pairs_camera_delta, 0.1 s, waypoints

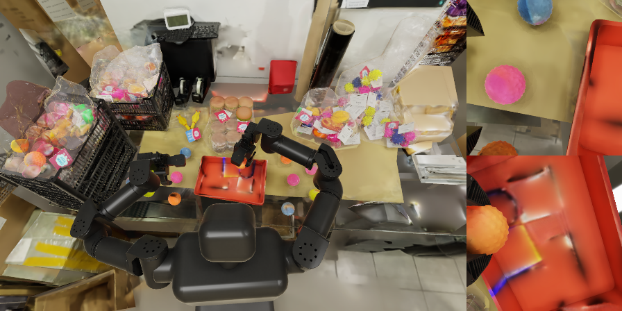R 40 34 1234, -12 54 83, -88 -44 16, 47. L -305 87 1224, 12 32 94, 7 94 -33, 94. Camera 1198, -1 -49 -87

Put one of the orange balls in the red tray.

R: position x=+1 y=+24 z=+44 rotation rx=+0.3 ry=+0.5 rz=+0.7 grip=-43 | L: position x=+10 y=+22 z=+39 rotation rx=+0.3 ry=+0.3 rz=-0.5 grip=-13
